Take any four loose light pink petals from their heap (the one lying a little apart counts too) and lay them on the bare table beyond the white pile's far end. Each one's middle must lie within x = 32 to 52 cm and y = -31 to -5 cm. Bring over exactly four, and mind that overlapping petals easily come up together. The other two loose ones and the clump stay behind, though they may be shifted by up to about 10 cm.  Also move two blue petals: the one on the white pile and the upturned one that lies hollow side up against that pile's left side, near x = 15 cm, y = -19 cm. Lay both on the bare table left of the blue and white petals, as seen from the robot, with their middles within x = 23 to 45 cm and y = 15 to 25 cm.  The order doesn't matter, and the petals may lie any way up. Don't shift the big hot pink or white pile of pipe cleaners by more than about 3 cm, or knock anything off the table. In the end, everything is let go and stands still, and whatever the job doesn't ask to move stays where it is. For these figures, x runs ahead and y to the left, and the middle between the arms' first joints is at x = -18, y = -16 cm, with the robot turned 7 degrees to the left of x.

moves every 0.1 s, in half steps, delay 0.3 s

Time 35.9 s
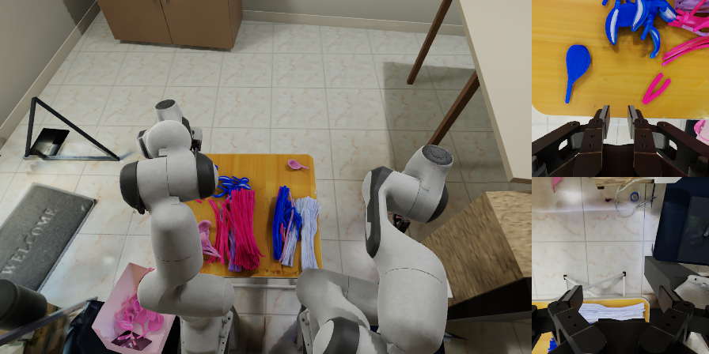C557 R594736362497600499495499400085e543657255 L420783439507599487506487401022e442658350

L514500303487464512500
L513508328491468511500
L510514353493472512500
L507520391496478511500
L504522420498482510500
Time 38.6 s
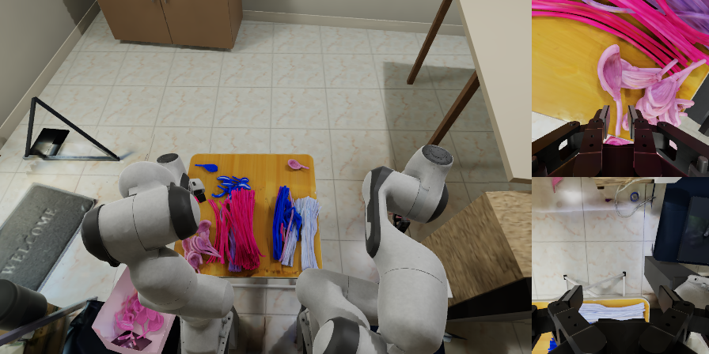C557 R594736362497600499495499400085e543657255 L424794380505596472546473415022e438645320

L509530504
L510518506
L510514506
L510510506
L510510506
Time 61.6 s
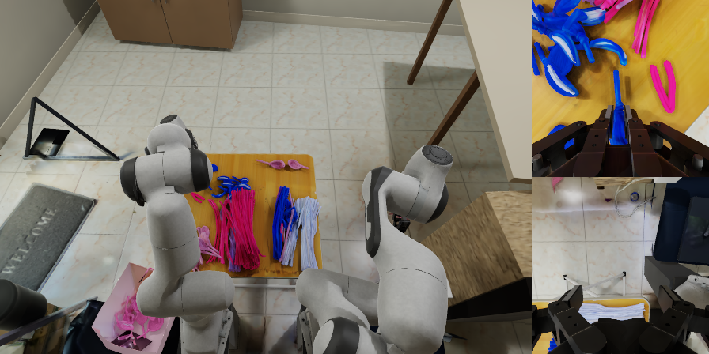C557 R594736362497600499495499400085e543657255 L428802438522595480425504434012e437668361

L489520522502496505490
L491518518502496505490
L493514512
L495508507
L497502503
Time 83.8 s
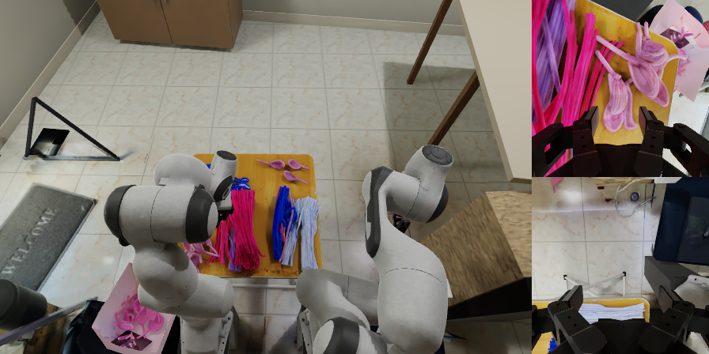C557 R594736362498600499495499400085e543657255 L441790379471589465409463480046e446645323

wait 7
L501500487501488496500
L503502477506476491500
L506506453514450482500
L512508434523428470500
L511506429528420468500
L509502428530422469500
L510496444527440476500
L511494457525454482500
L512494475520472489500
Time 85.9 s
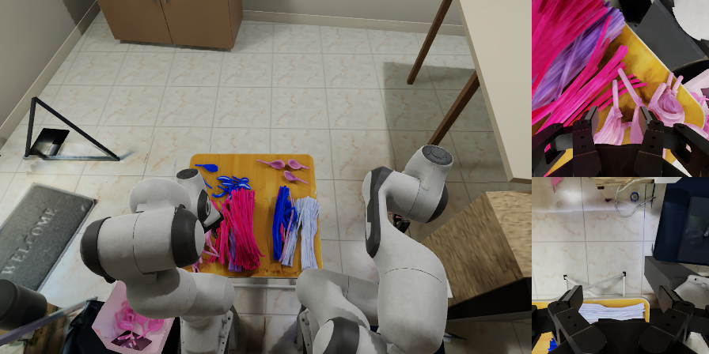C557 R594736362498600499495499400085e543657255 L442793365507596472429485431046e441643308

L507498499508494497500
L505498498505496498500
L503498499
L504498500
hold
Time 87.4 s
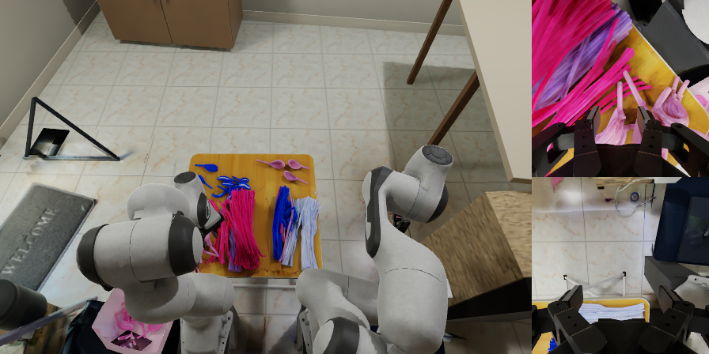C557 R594736362498600499495499400085e543657255 L444793365509597477432489428038e441643305

L501554487496506500500
L499538493
L499526497
L497514501
L499508504
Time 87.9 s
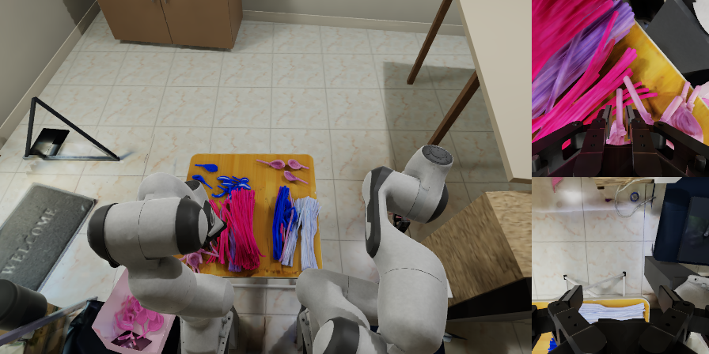C557 R594736362498600499495499400085e543657255 L445802362509597476432488428017e442644315

L498506506
L498504506
L498504506
L499504504
L499504504
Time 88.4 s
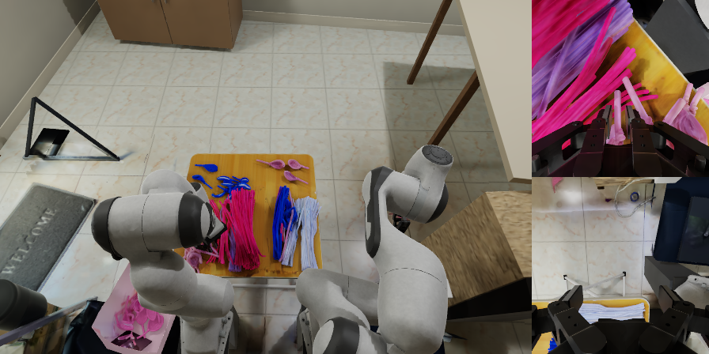C557 R594736362498600499495499400085e543657255 L445804362509597476431488429017e442644319

hold
hold
hold
hold
hold
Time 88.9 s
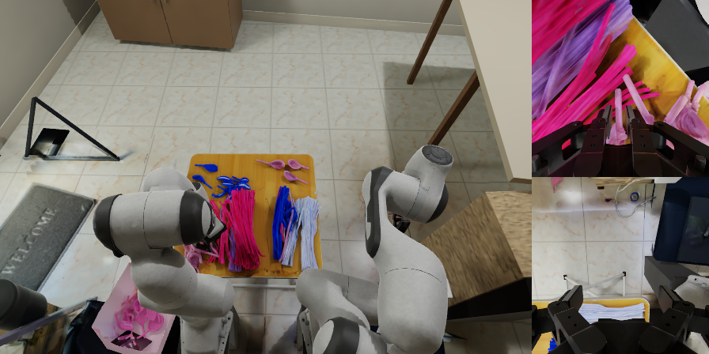C557 R594736362498600499495499400085e543657255 L445805362509596475430488430017e443645320

hold
L500498500502500501483
L500498500502500501483
L501498498500500500487
L501498498500500500494
L501498498500500500494
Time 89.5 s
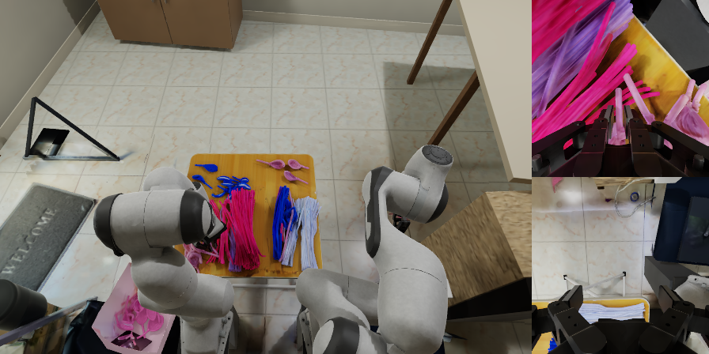C557 R594736362498600499495499400085e543657255 L445805363508597475430488430010e443645321

L501498498500500500494
hold
hold
hold
hold
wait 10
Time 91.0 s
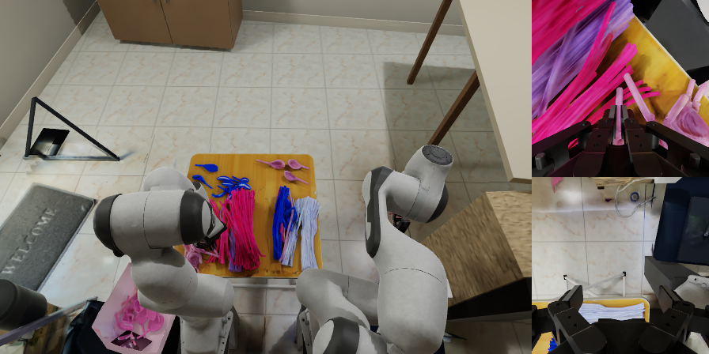C557 R594736362498600499495499400085e543657255 L445805363508597476430488430005e443645320

hold
L500494500
L497488501
L494466504
L491446507
L487426512
L483414517
L486432514
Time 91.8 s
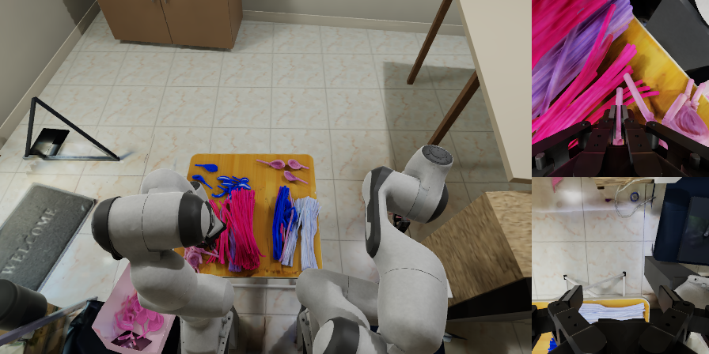C557 R594736362498600499495499400085e543657255 L444802363509597475430489430005e442644316

L490456509
L492478503
L494494498
L495500496
L493500495
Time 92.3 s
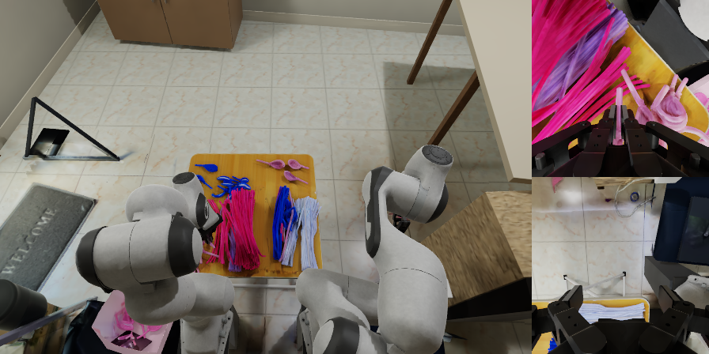C557 R594736362498600499495499400085e543657255 L443792365510597477430490430005e441643303

L494500498
hold
L497500503
L499500504
L500500504
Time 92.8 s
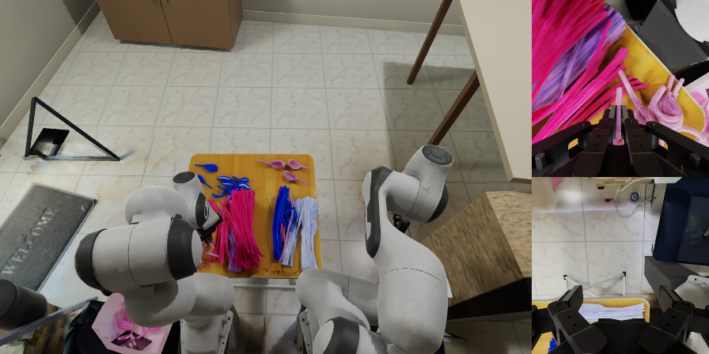C557 R594736362498600499495499400085e543657255 L442791364508597476430489430005e440643302

L500500504
hold
hold
hold
hold
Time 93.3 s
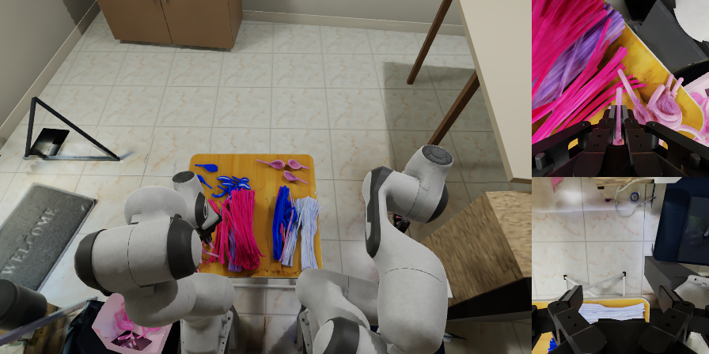C557 R594736362498600499495499400085e543657255 L442791365508597476430488430005e440643302

hold
hold
hold
hold
hold
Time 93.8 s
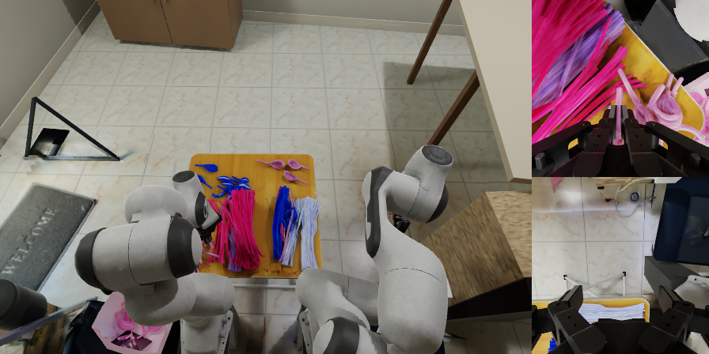C557 R594736362498600499495499400085e543657255 L442791365508597475430488430005e440643303

L505484504501498498495
L507468509503498497495
L519436523505494493495
L530406533507492492495
L556386559509488489495
L579376581512486486495
L603398604513484484495
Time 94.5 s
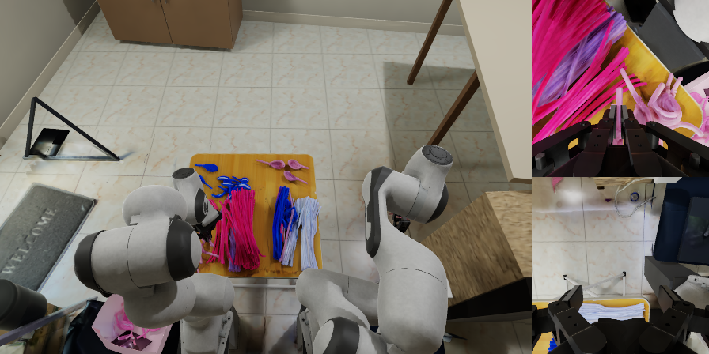C557 R594736362498600499495499400085e543657255 L443788367509596475430488429005e440643301

L615424617511484483495
L622462625507486483495
L624490632504486484495
L623514640504486484495
L623526651506484485495
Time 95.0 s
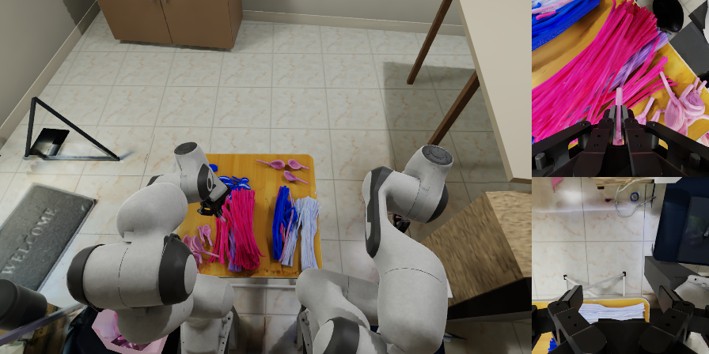C557 R594736362498600499495499400085e543657255 L459767386519597485436501423005e440643297

L620532656506484485495
L620532658508484486495
L620542658509482484495
L618550657509482484495
L610580645509482482495
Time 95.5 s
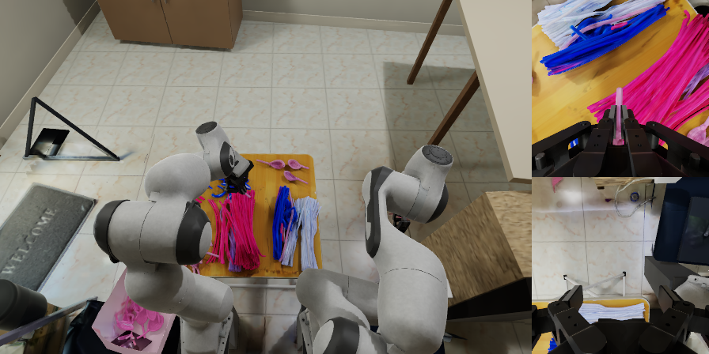C557 R594736362498600499495499400085e543657255 L478768407527596489441507419005e445644316

L600604637511482483495
L580626612510484485495
L560636591510486485495
L540624568512488487495
L524608553512490487495
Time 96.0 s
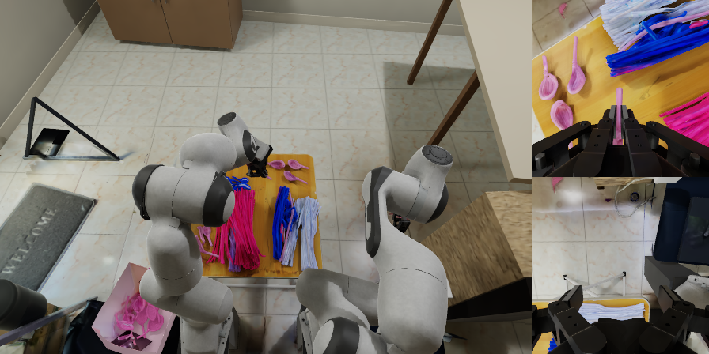C557 R594736362498600499495499400085e543657255 L498779430536593495450515415005e455653339

L513580542511492489495
L507558537510494491495
L503534531509496493495
L501518529509496495495
L503506525509496495495
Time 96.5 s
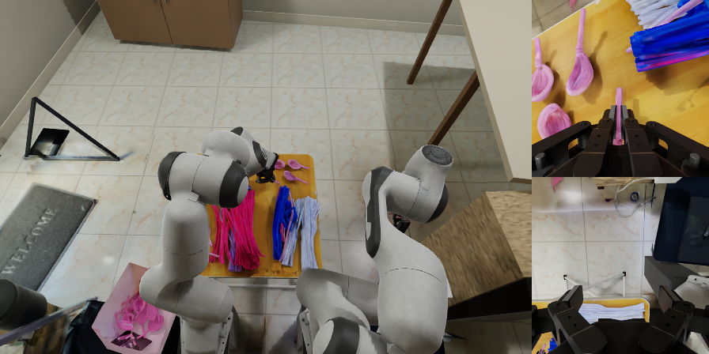C557 R594736362498600499495499400085e543657255 L505801438540592499455518412005e460665356

L502498522509496495495
L501496520509496495495
L499496519509498495495
L500496517509498495495
L500496517509496495495
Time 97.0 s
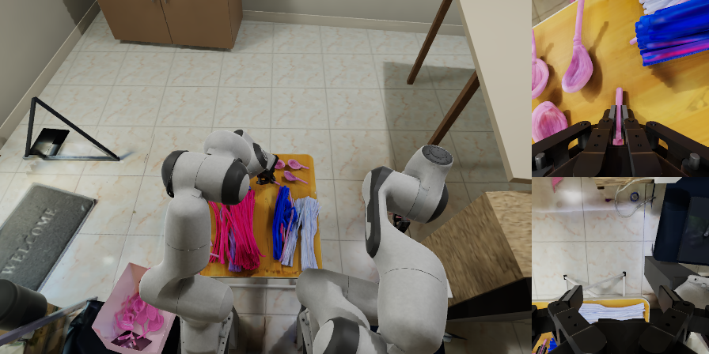C557 R594736362498600499495499400085e543657255 L505805439541591499456519412005e460668359

L498498514508496497495
L499500508
hold
hold
hold
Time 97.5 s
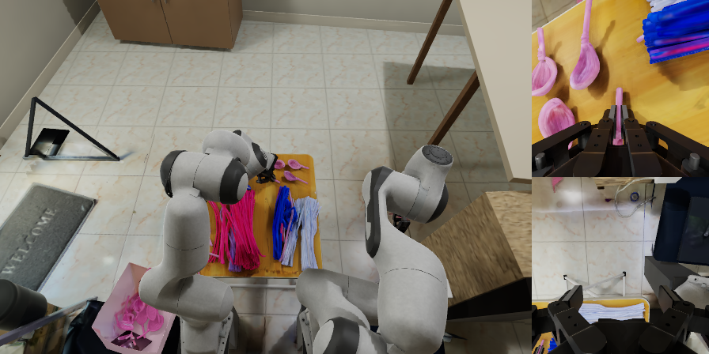C557 R594736362498600499495499400085e543657255 L505805441542590503457523412005e460668360

hold
hold
hold
L499500497499500502529
L499500497499500502529
L499498497499500502526
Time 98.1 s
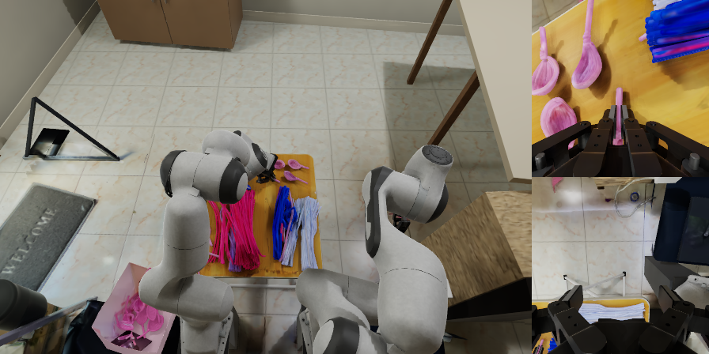C557 R594736362498600499495499400085e543657255 L505805442543590504458524412005e459668360

L499498497499500502518
L499482497499500502509
L499464497
L499424497
L498388495
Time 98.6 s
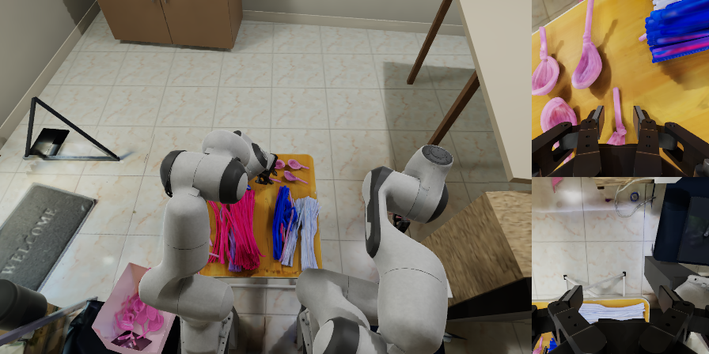C557 R594736362498600499495499400085e543657255 L505805442543590504458524412034e459667359

L496370488
L493368480493502501500
L491394475493502501500
L488422471492500503500
L488458471492500503500
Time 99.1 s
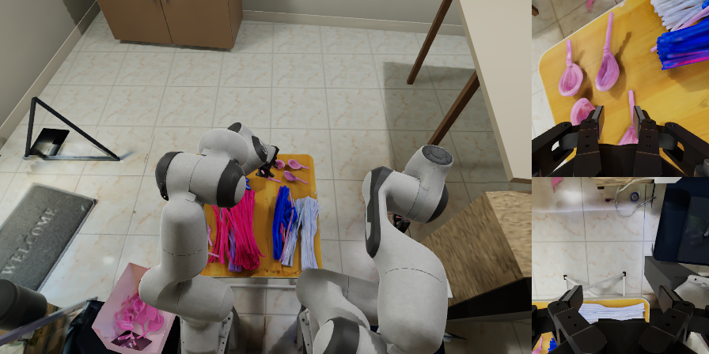C557 R594736362498600499495499400085e543657255 L506792445543590506458526413034e458663355

L490482472492500503500
L493494475490502503500
L491498479490502503500
L492496482492502503500
L493494484492500503500
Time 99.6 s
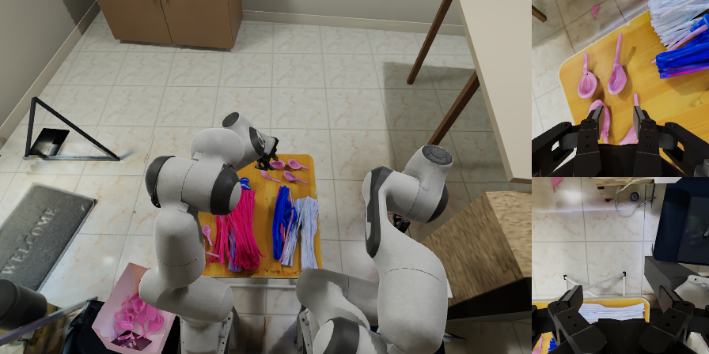C557 R594736362498600499495499400085e543657255 L506780444544590507458527413034e457657347

L494494487494500504500
L497492490
L499494493
L500496496
hold
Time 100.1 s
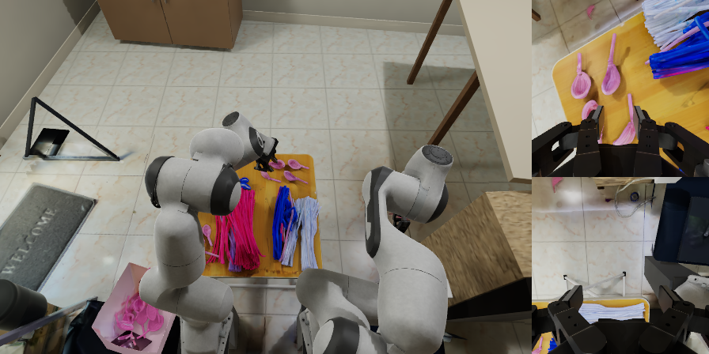C557 R594736362498600499495499400085e543657255 L505780442542590504458524413034e457657347

hold
hold
hold
hold
hold
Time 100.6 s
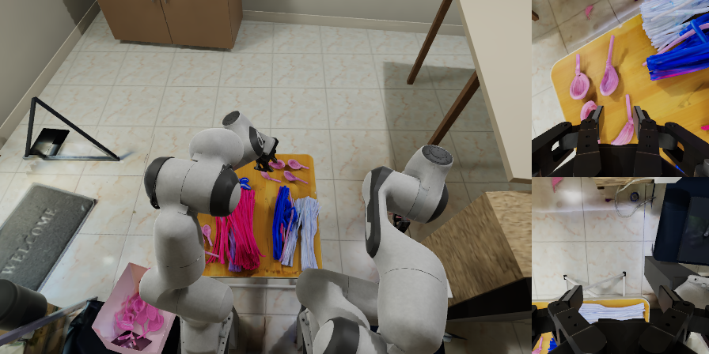C557 R594736362498600499495499400085e543657255 L505779441542591503457523412034e457656346

hold
hold
hold
hold
hold
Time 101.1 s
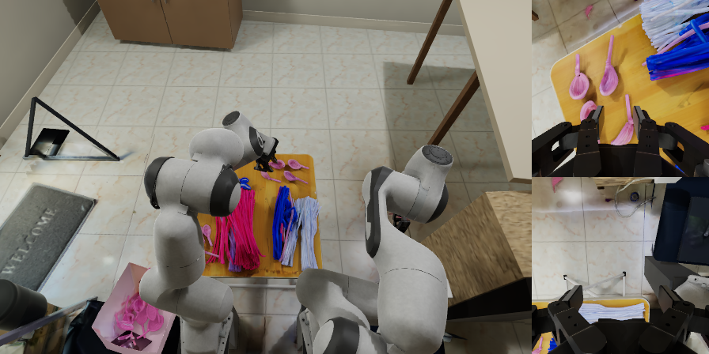C557 R594736362498600499495499400085e543657255 L505779441542591503457523412034e457656346

hold
hold
hold
hold
hold
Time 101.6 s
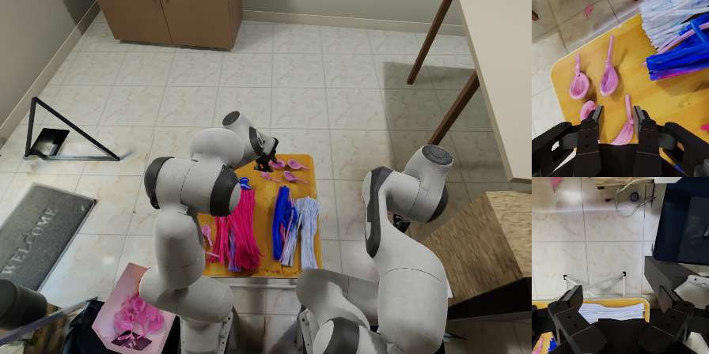C557 R594736362498600499495499400085e543657255 L505779441542591503457523412034e457656346

done
